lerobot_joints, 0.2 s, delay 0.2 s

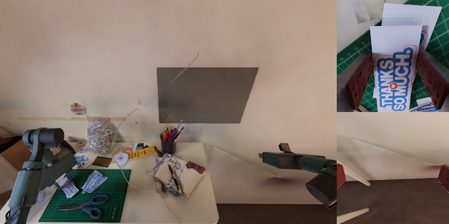R joints 124 -71 61 112 6 -89 -144, 573 -421 151, 72 -3 -70, -5 -100 -1, 86. L joints -120 -98 88 -94 10 118 -54, 529 447 24, 0 0 -100, 84 -55 0, 37. Base. Camera 157 1 678, 81 0 -59, 0 -100 0
{"right_j1.pos": 124.3, "right_j2.pos": -71.1, "right_j3.pos": 60.9, "right_j4.pos": 112.2, "right_j5.pos": 5.9, "right_j6.pos": -88.8, "right_j7.pos": -144.2, "right_grip.pos": 100, "left_j1.pos": -120.2, "left_j2.pos": -98.5, "left_j3.pos": 87.9, "left_j4.pos": -94.0, "left_j5.pos": 9.6, "left_j6.pos": 118.3, "left_j7.pos": -53.6, "left_grip.pos": 44, "forward.pos": 0.0, "left.pos": 0.0, "turn_left.pos": 0.0}

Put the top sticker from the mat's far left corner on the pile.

{"right_j1.pos": 124.3, "right_j2.pos": -71.1, "right_j3.pos": 60.9, "right_j4.pos": 112.2, "right_j5.pos": 5.9, "right_j6.pos": -88.8, "right_j7.pos": -144.2, "right_grip.pos": 100, "left_j1.pos": -122.4, "left_j2.pos": -98.5, "left_j3.pos": 87.9, "left_j4.pos": -95.7, "left_j5.pos": 9.8, "left_j6.pos": 122.0, "left_j7.pos": -53.6, "left_grip.pos": 35, "forward.pos": 0.0, "left.pos": 0.0, "turn_left.pos": 0.0}
